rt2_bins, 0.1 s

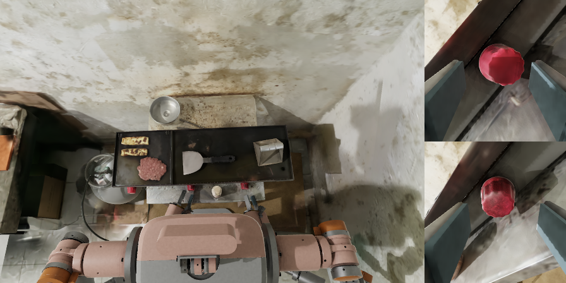R 216 -210 41, 96 22 -19, 1 -68 -73, 48. L 241 91 44, 93 -34 -12, -32 -64 -70, 47. Camera 53 -39 1324, 34 0 -94, -3 -100 -1

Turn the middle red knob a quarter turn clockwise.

0 128 128 128 128 128 128 103 129 128 129 128 128 129 104
